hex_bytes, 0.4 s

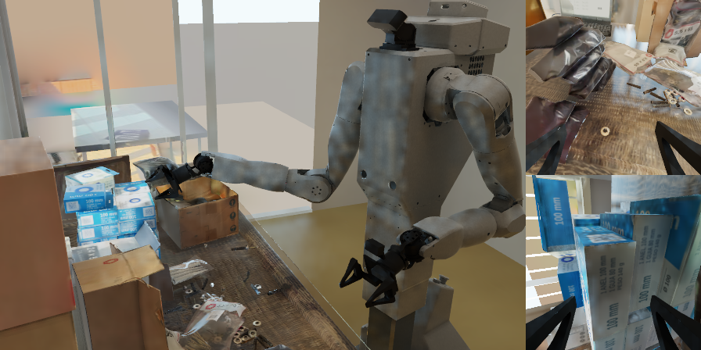R -404 652 1633, -87 36 -34, 34 93 14, 75. L 231 682 1013, -79 36 -50, -55 -3 84, 89. Base. Head -24 52. Camera 867, 0 34 94, 100 0 0

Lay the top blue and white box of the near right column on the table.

8007D78D77FF80F81126F80080080080080080001B800800800800800
